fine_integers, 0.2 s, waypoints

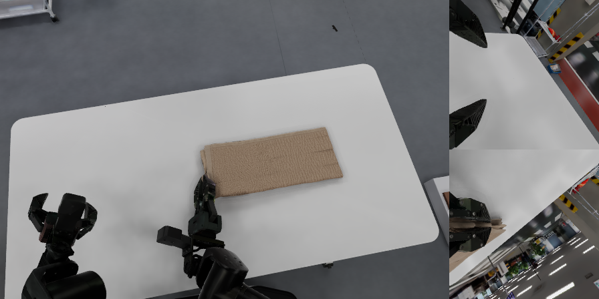R 507 -20 38, 97 -11 -23, 12 -62 78, 10. L 501 350 77, 76 16 -63, -25 -83 -50, 95. Camera 222 -36 999, 36 -5 -93, -14 -99 0
50666,-1957,3803,19071,8256,14241,959,50145,35011,7728,-24610,6310,-10789,9480

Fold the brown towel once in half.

50662,-1990,3795,19064,8257,14243,3636,50145,35011,7728,-24610,6310,-10789,9480
